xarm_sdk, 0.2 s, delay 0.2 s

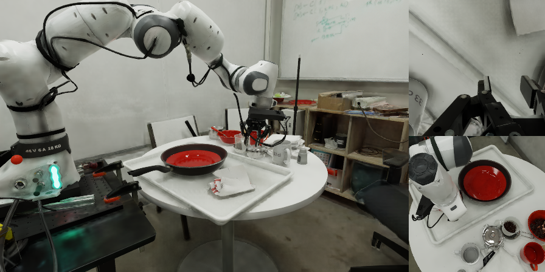R 727 -67 125, -8 16 -98, -84 51 15, 41. Camera 32 -776 450, 52 81 -28, 84 -55 -3
arm.set_servo_cartesian([726.6, -67.2, 124.8, 171.4, 5.3, -122.1])
arm.set_gripper_position(401)

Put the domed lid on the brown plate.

arm.set_servo_cartesian([797.9, 17.8, 129.4, 179.1, 18.3, -159.2])
arm.set_gripper_position(336)
